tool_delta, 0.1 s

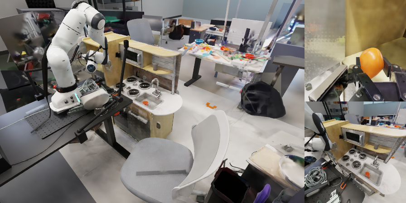R -585 648 1544, -25 21 95, 96 -7 27, 45. Camera 903, 0 60 80, 100 -1 0

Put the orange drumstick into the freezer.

R484515529492500496460
